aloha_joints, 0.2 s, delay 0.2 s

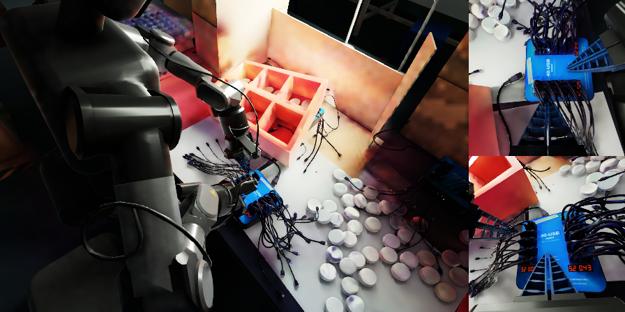R joints 18 -51 44 -120 35 40 6, 246 -204 60, 69 13 -71, -12 -95 -29, 4. L joints -61 16 -71 -72 -108 -51 -55, 314 -139 82, -5 -51 -86, -99 11 0, 2. Camera -67 -559 890, 38 48 -79, 79 -61 0
[-1.071, 0.272, -1.239, -1.260, -1.878, -0.888, -0.965, 0.02, 0.306, -0.884, 0.775, -2.103, 0.616, 0.692, 0.108, 0.04]

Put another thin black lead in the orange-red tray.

[-1.121, 0.315, -1.238, -1.355, -1.867, -0.918, -1.044, 0.00, 0.309, -0.883, 0.780, -2.093, 0.608, 0.695, 0.106, 0.05]
